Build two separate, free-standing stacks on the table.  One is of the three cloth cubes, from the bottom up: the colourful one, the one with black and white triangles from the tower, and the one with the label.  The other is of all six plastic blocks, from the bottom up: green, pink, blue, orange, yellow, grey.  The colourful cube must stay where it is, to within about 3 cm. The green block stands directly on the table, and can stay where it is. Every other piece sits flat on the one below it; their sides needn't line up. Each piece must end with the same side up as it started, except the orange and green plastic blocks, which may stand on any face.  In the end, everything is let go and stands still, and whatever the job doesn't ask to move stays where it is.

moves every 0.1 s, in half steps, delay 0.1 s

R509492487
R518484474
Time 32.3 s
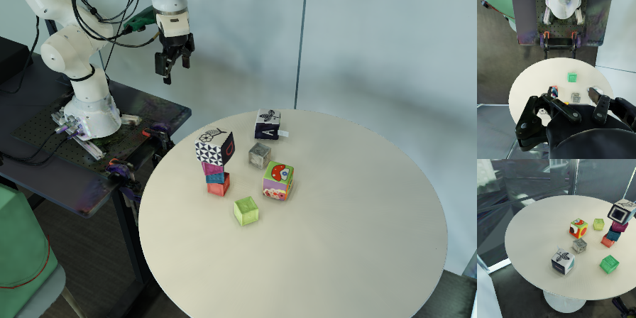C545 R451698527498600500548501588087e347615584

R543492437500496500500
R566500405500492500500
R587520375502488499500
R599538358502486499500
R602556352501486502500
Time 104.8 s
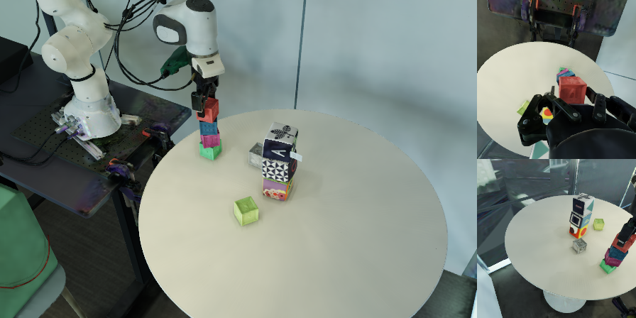C545 R470734535499600500534500594076e372611573

R507500497
R505498497
R504496498
hold
hold
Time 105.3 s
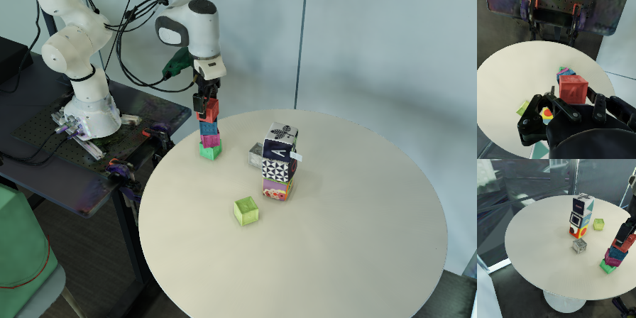C545 R471734534499600501535500594076e373611572

R497498504
R495476504
R495454504
R494408492500504500511
R490368483499510498511
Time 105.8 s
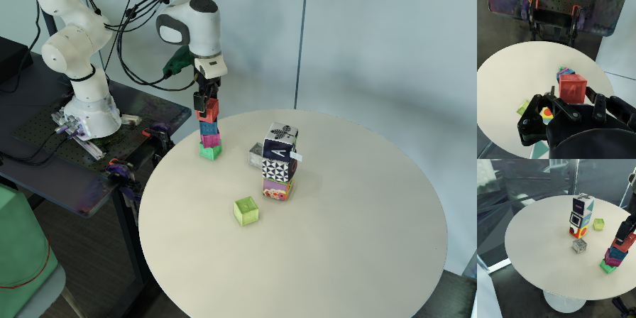C545 R471732534498600502535499594077e373611572

R481372436498520496508
R474392393498528496500
R477452358497536499500
R487504338498540501500
R509552336498544505500
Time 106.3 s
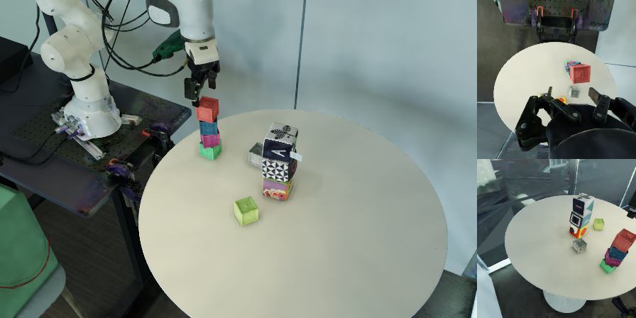C545 R469713519501600502547497588087e368611573

R532582339496546506500
R561604345495548504500
R577614350495548504500
R592618362495548504500
R599620367495548503500
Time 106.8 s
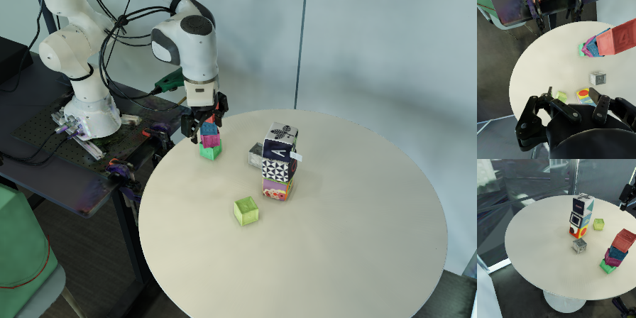C545 R474727492501600503571497571087e386613559

R608622378495546503500
R615622388494542501500
R610614406496536500500
R605606422495530498500
R584588443496524497500
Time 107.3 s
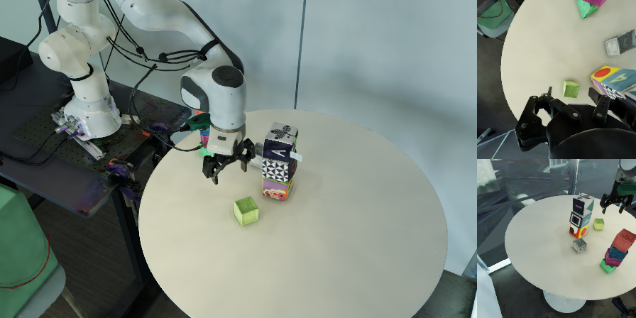C545 R489749473499600502586500551087e408626541

R568572461496518497500
R549554477496512497500
R535540486496508495500
R527522492496506495500
R520508495496506495500
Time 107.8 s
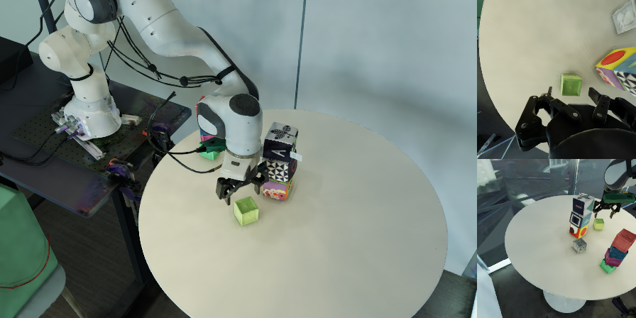C545 R497762467498600503590501544087e418636534

R519498498496504495500
R517494499496504495500
R515496499496504495500
R515496499496504495500
R512498501
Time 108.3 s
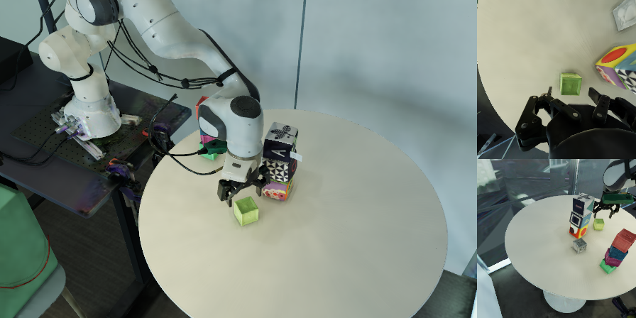C545 R498763467499600502590500544087e419637533

R505500502
hold
hold
R496502500
R496502502
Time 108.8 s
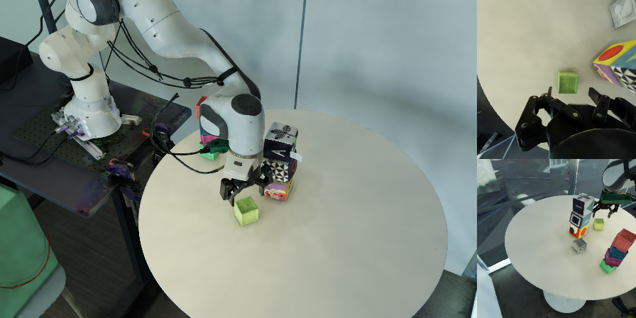C545 R500762467500600501591499542087e419637534

hold
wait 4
R498508501
R498518501
R498534501
R500548500
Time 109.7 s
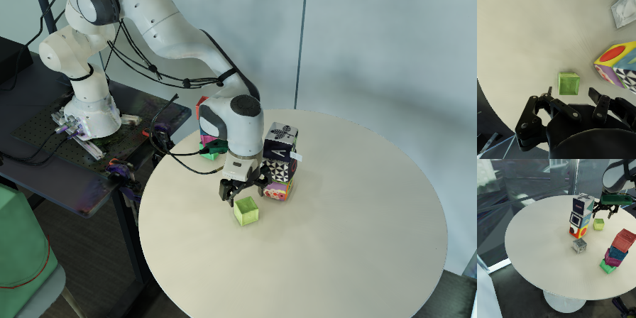C545 R499764467500600500591500542087e419638533

R502554499
R504556498
R504548498
R505538497
R505524497
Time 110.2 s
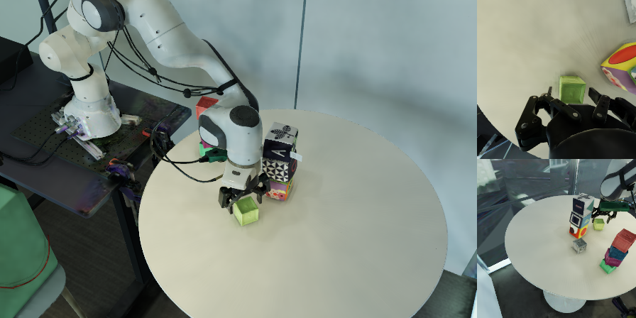C545 R499772468500600500591500542087e422641532

R507516497
R507508497
R507506497
R507504497
R507504497
R507504497500498500460
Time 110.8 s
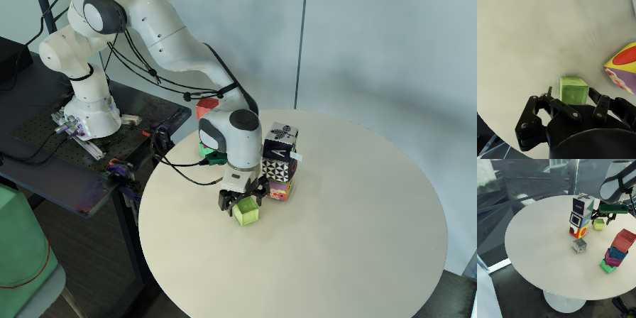C545 R498775468500600500591500542087e423642531

R507504497500498500460
R507504497500498500460
R507504497500498500460
R507502497500498500460
R504502498500498500460
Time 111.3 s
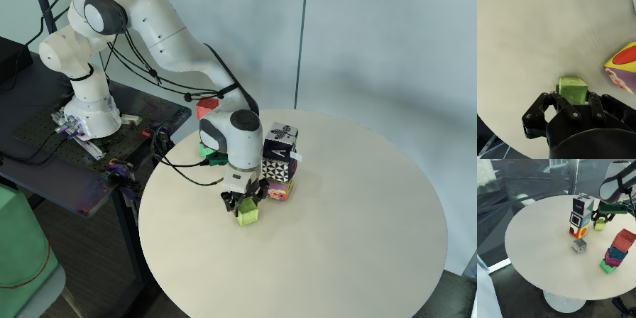C545 R499775467500600500591500542053e423643531

R502502499501498502460
R500502500501498502460
R500502500501498502460
hold
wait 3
R496478502
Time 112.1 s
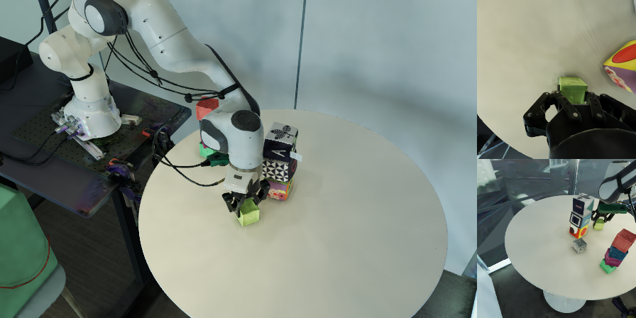C545 R500775467500600500590500543050e423643531

R496456502
R484410508
R472366515
R443332534
R418314550
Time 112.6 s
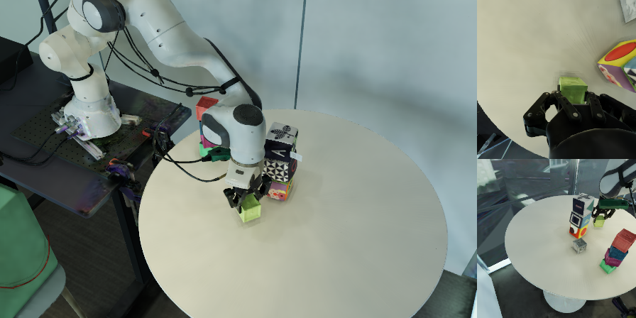C545 R501767467500600501590500543050e420639533

R392320576
R375332595
R369348615
R368360629
R375374643
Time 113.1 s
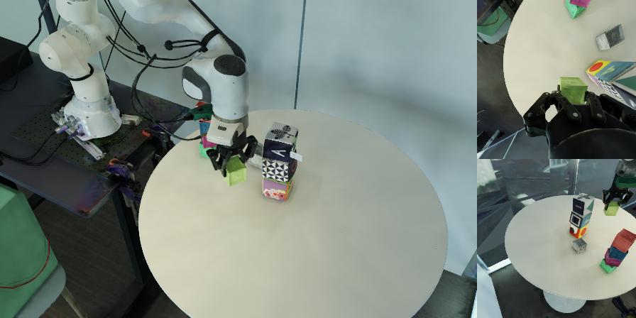C545 R489737477500600501590499544050e403622546

R381382651
R394394663
R404404671497506499490
R422422681496506500490
R436436683496506500490
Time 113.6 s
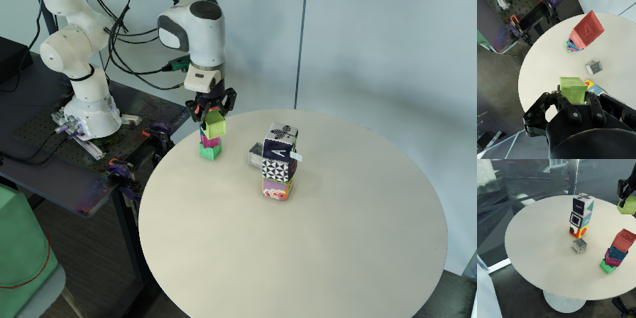C545 R476717502500600502589499545050e380612564

R454464670495506498490
R467486655496506497490
R475516616499508498490
R479538581500508500490
R478546543500508500490
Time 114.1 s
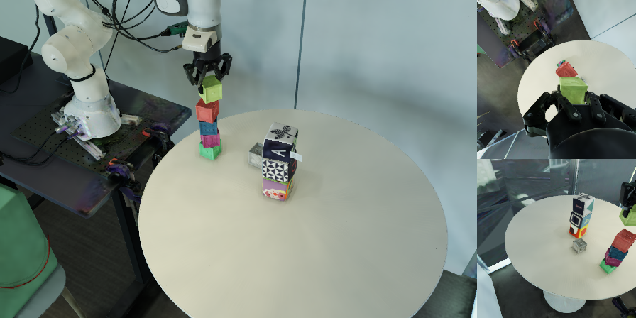C545 R473711531499600500589501546050e366611575

R484548518498508496490
R487540506499508494490
R491534504499508494490
R493524503500508496490
R495516503500508496490
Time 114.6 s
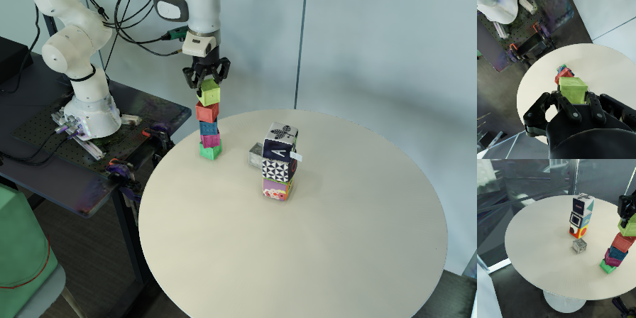C545 R471717534498600501589502546050e366611576

R495512503500508496490
R495510503499508494490
R495508503497508495490
R495508503497508495490
R492506502498506496490
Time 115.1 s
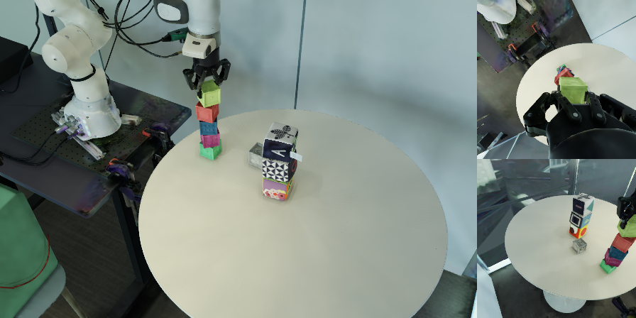C545 R472719534499600501590501544050e366611576

R493502503
R493498503
R494494501
R496494500
R497496499
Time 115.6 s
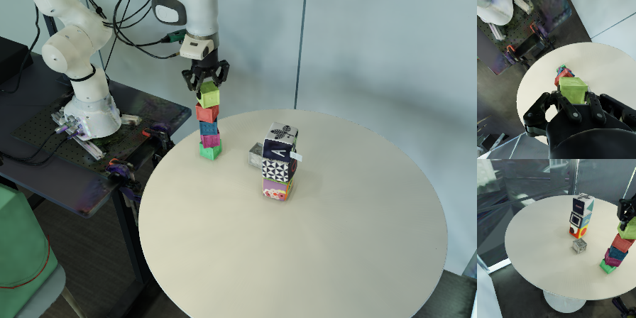C545 R471719535500600500590500543050e365611576

hold
hold
hold
hold
hold
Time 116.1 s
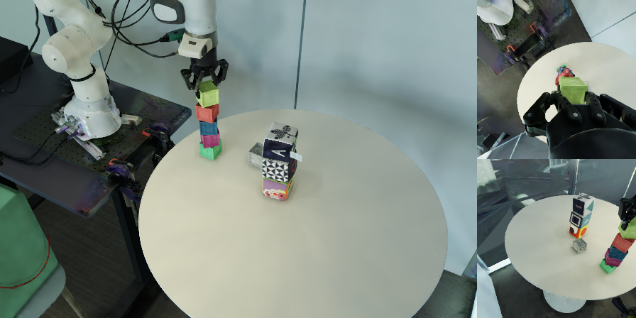C545 R470719535500600500591500542050e364611577

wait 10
R504498498
R504498498
R504500498
R502504499501498502490
R502508499
R500508500
R500506500501500502526
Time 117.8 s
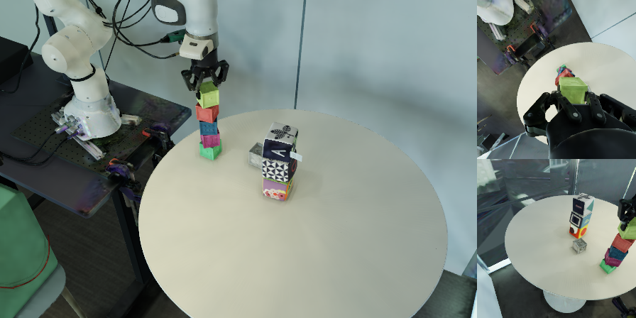C545 R471720535499600500590500543050e365611576

R502504499501500502526
R502502499500500500526
R499500498500500500519
R499500498500500500510
hold
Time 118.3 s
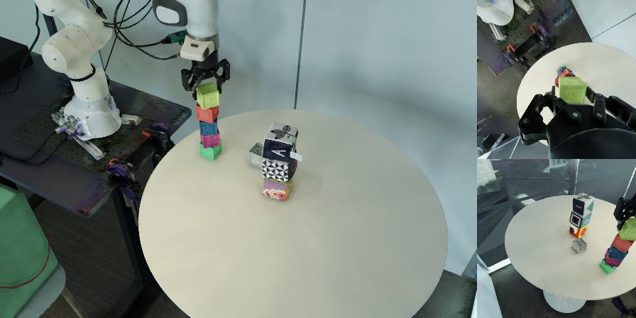C545 R471720535499600501590501543075e366611576

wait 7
R498480501
R498458501
R503416501498506501512
R502378504497512499512
R536370512493526499509
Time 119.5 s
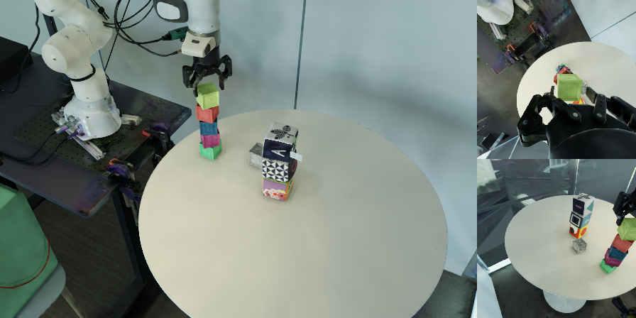C545 R473715534500600500591500542083e366611576

R572376521488536497500
R606438527484546499500
R627498526481554502500
R633564514478560506500
R639604503478564506500
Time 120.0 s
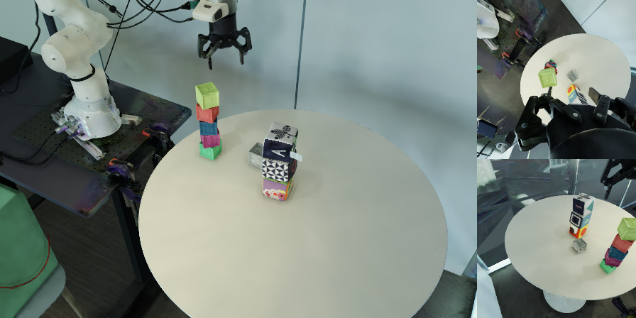C545 R488699539504600491598498520087e371611576

R631630491478566504500
R624640486478566504500
R605648479476566505500
R594652478476564505500
R574656474478560504500
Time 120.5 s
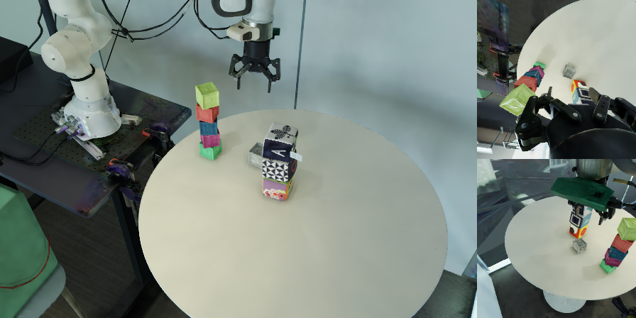C545 R507723538494597478598502480087e398616564

R557656471478556504500
R537638467480546505500
R524618467482536504500
R515588471484526503500
R510564475485518501500
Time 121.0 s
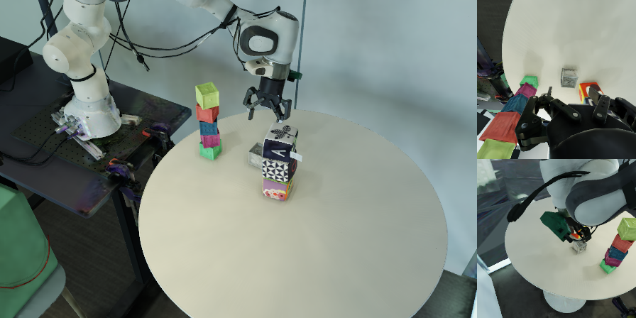C545 R513752533481594473587504451087e421629555

R508540481488510497500
R508528485489504496500
R508512489489502496500
R508502494492502497500
R510496498492500497500
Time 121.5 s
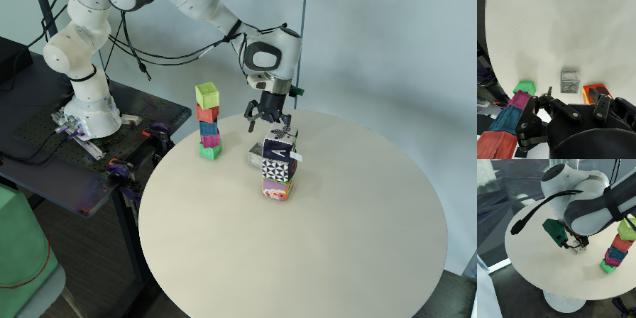C545 R513761530478594472584504446087e426634553

R511494499492500497500
R509494500492500497500
R509496500492500497500
R506496499492500497500
R504498500
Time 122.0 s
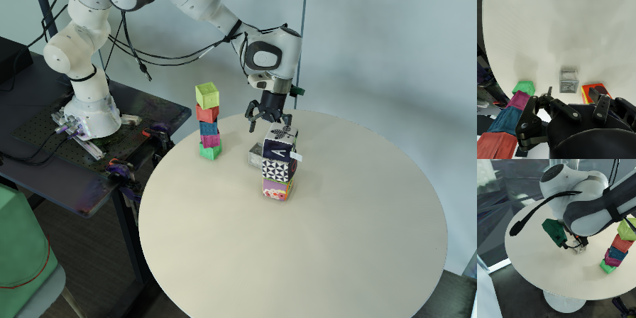C545 R514760530479593470584501446087e426634554

R501498497
hold
R498498496
hold
hold
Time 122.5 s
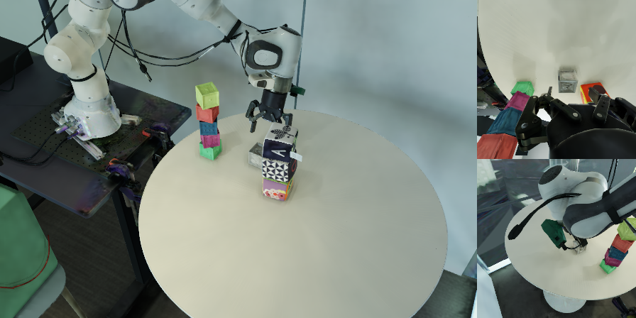C545 R514760529480593468584500446087e427634555

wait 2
R495510498
R492524493500498500500
R487542486
R483558482
R482566480
R484566481
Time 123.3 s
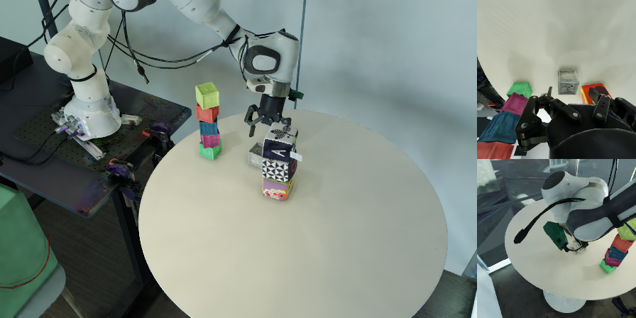C545 R513765527480593468585499447087e427635554

R487556486
R490546489
R492532493
R496522495
R496514497
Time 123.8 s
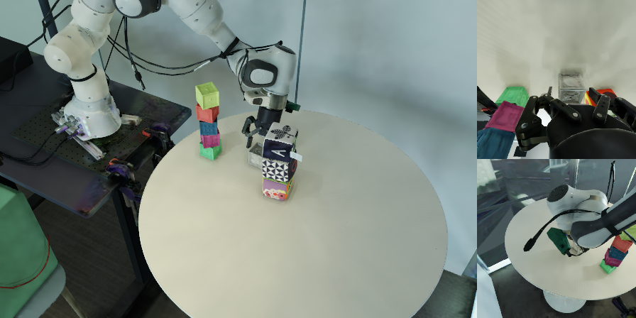C545 R511773525480593468585500447087e430639552

R496510497
R497508499
R497508499
R497508499503500501460
R497508499503500501460
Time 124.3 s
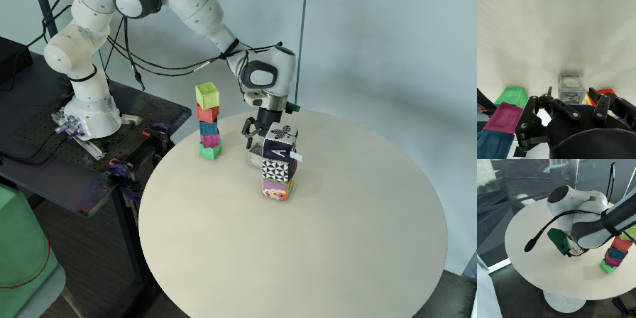C545 R511774524480593468585500447086e430639552

R497506499503500501460
R497506499502500499460
R497504499502500499460
R498502501500500500460
R498502501500500500460
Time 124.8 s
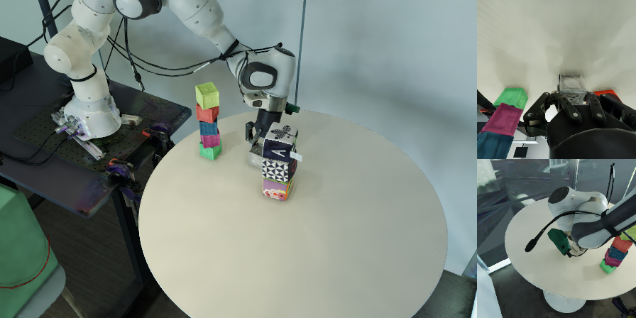C545 R511775524480593468585500447050e431639552

R498502501501500502460
R498502501501500502460
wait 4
R501478506
R505456511
R509408524
R510362535
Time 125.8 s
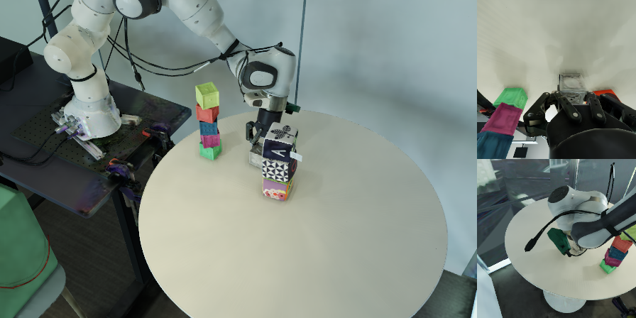C545 R512773524481593468585499447050e430638553

R501320544
R491296546
R473288546
R459292544501498506490
R442300541503498505490
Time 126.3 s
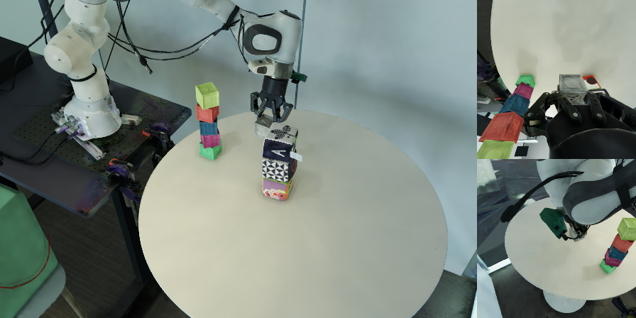C545 R515744530482593468584498446050e420628558

R429308538503498505490
R410318534503498507490
R396324532503498507490
R376336528503498507490
R361344524504498505490
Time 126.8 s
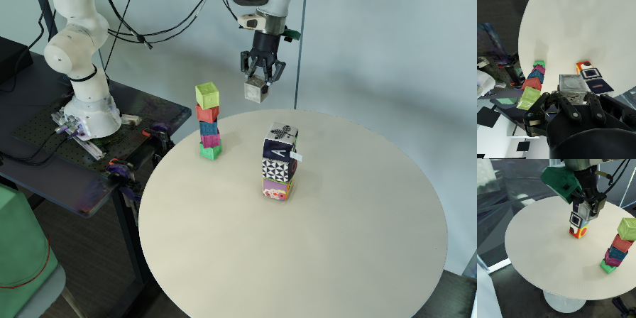C545 R506710533482593467584497447050e402617565

R337372515504498505490
R317396507504500505490
R326464503504500505490
R343522501504500505490
R385562506504498505490
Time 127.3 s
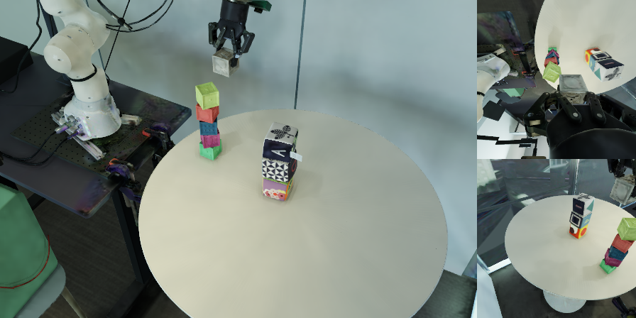C545 R482690533481592467584498446050e379611573

R426578508505498502490
R460568510506498499490
R477552508506498499490
R486534509
R490522507
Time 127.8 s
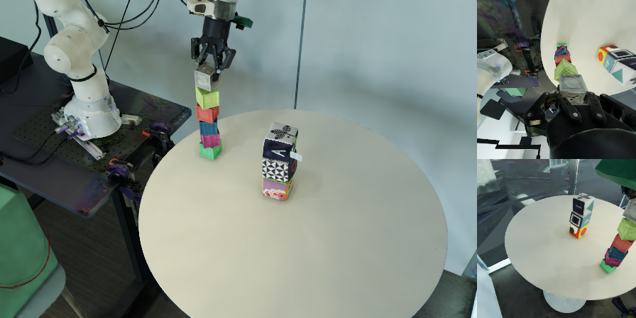C545 R471704533479592467585500448050e370611576

R493510508
R494502507
R494498507
R494496507
R494496507
R494496507
R494496507
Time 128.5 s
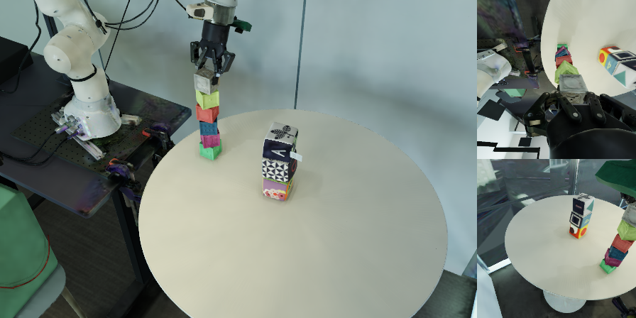C545 R471705533480592467585500448050e370611576

R495496504
R495496504
R495498503
R496498502
hold
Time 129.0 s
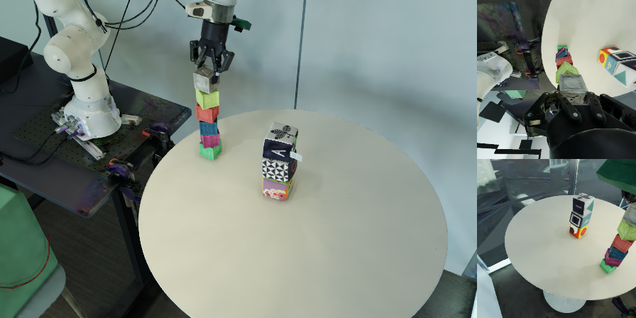C545 R471705534480593469585500447050e369611576

hold
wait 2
R500504500
R500508500
R500510500
R502510499501500502490
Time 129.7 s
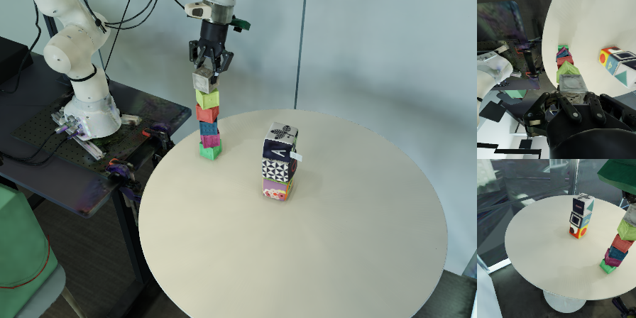C545 R470705534480593469585501447050e369611576

R504508500501500502526
R506506499501500502526
R506504499501500502526
R506504499501500502519
R506504499501500502510
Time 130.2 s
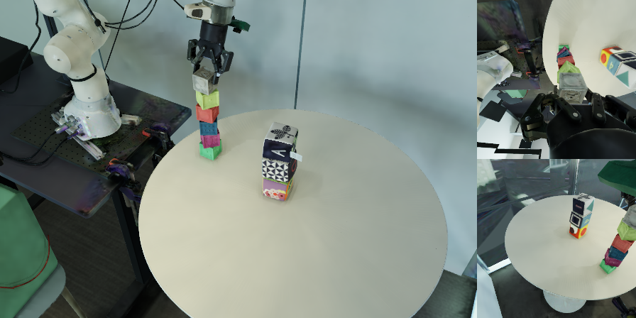C545 R470706534479593469585501447070e369611576

R506504499
R506504499
R506504499
R507500501
R507498501
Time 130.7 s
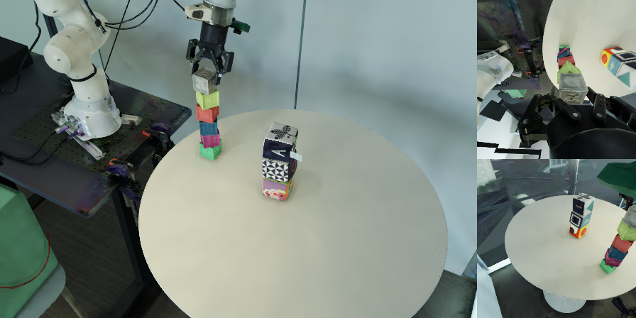C545 R470707534479593469585502447076e370611576

R504498500
hold
hold
R503480507500500500512
R506460513500500500512
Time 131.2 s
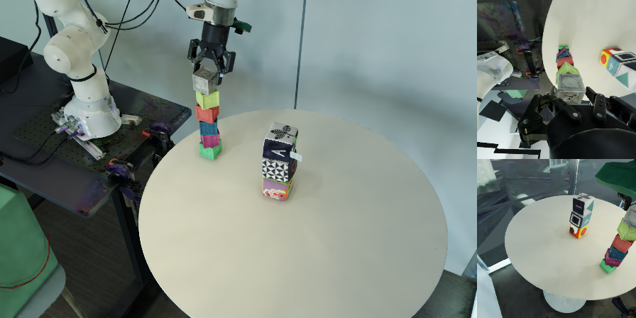C545 R471706534479593469585502447077e371611576

R512424525500500500509
R514396535
R513392536
R509400533
R500434522
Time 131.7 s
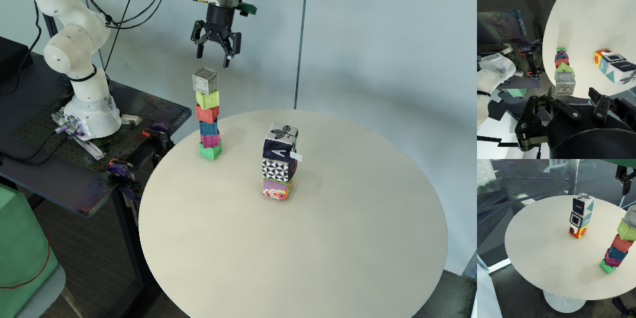C545 R475693538480593469585500447087e371611576

R493464512
R487486506
R484494503
R488496503
R493496503
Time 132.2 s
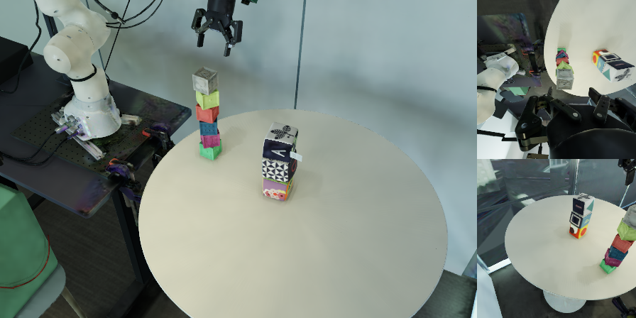C545 R476687540479593469585501447087e371611577

R496496502
R498496501
hold
hold
hold
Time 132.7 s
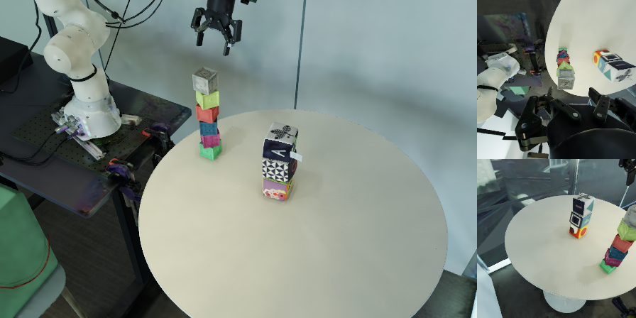C545 R475687541479593469585502447087e371611576

hold
hold
hold
hold
hold
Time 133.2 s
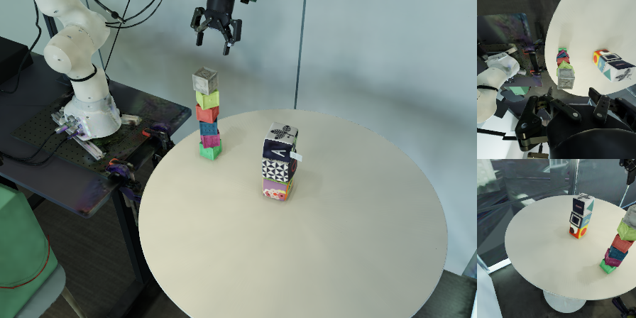C545 R475686541479593469585502447087e370611576

hold
hold
hold
hold
hold
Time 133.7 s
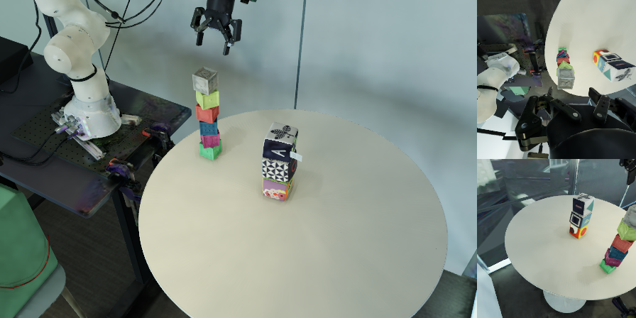C545 R475686541479593469585502447087e370611576

hold
hold
hold
hold
hold
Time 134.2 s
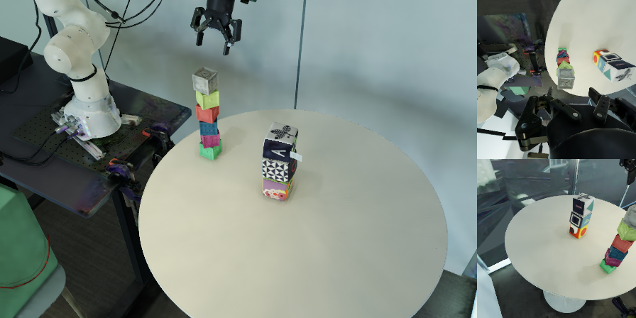C545 R475686541479593469585502447087e370611576

done
